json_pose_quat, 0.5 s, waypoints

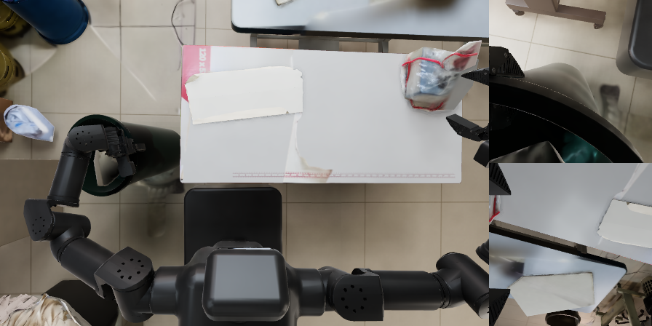R 472 -532 1168, 59 21 -78, 74 25 63, 108. L 354 422 646, 3 -6 -100, -24 97 -6, 22. Camera 296 21 1754, 0 -6 -100, 1 -100 6
{"right": {"position": [0.472, -0.532, 1.168], "rotation": [0.190, 0.547, 0.768, 0.273], "gripper": 0.108}, "left": {"position": [0.354, 0.422, 0.646], "rotation": [0.013, -0.122, 0.992, -0.030], "gripper": 0.022}}

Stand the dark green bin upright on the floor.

{"right": {"rotation": [0.190, 0.548, 0.767, 0.273]}, "left": {"position": [0.343, 0.416, 0.571], "rotation": [-0.008, -0.115, 0.991, 0.071], "gripper": 0.000}}
